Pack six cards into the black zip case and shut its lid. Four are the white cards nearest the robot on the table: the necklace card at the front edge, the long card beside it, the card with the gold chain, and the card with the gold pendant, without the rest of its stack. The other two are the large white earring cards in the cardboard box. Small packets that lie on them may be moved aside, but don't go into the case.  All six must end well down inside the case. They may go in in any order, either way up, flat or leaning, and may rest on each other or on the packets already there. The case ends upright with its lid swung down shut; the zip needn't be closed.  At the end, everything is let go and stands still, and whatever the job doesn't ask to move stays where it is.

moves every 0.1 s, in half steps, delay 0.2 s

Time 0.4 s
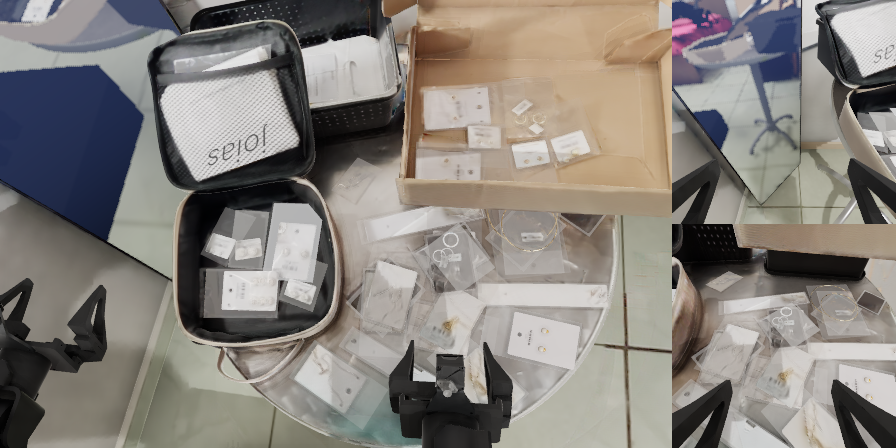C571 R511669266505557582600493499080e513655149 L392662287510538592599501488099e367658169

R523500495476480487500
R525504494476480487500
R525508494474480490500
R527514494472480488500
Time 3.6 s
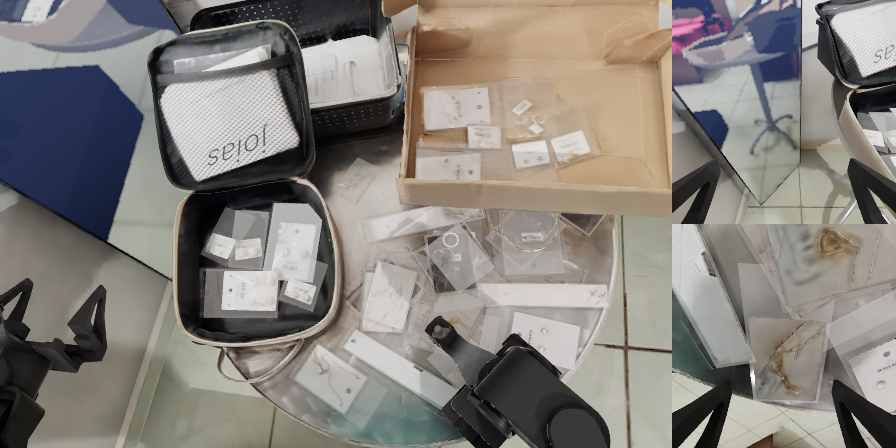C571 R525687253500600499572500569080e556621183 L392662287510538592599501488099e367658169

hold
hold
R500504498
R499508496
R499512494
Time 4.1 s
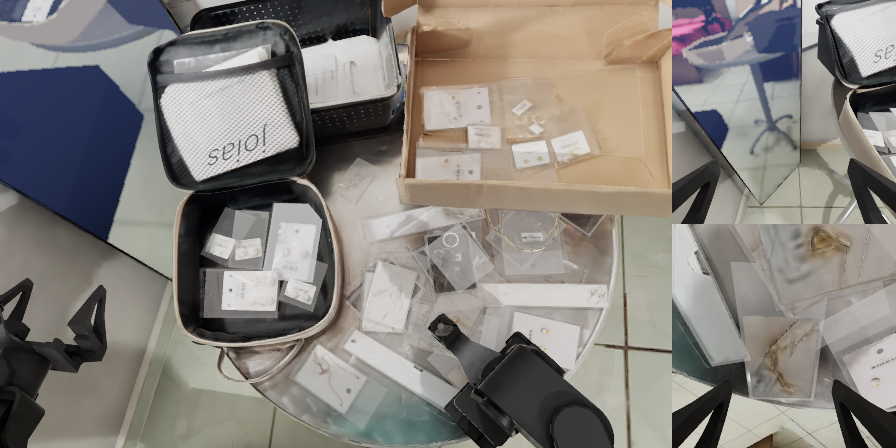C571 R525687253500600500572500569080e556620183 L392662287510538592599501488099e367658169

R501516492e507484509
R499518492e510482513
R503514490495496497500
R500512498
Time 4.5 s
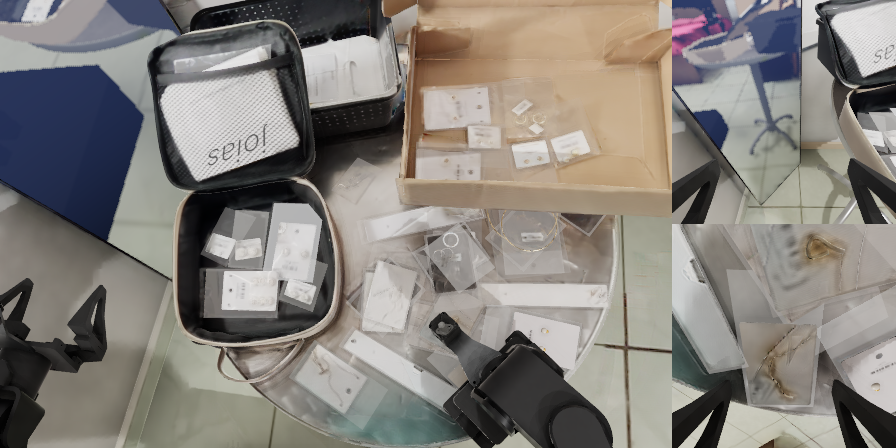C571 R525689253500600500572500569080e556619184 L392662287510538592599501488099e367658169

R498514498
R495512497
R493506497e501494508
R492504497e501494508
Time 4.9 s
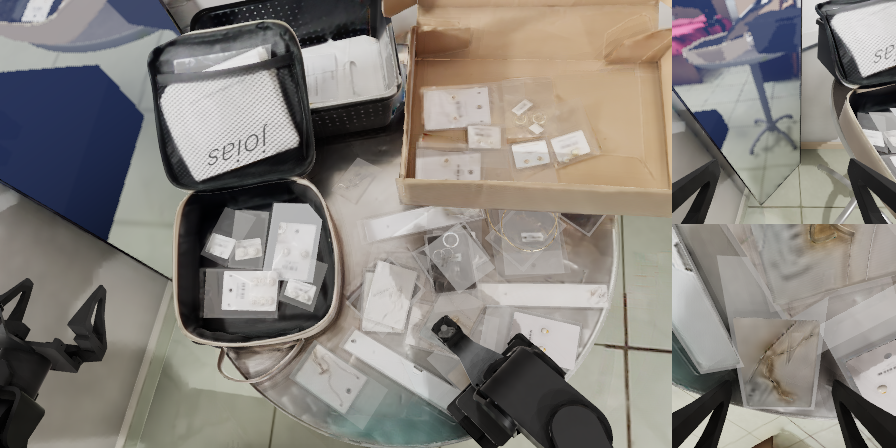C571 R527690253500600500573500569080e557618185 L392662287510538592599501488099e367658169

R495502497
R495502497
R495504497
R495504497
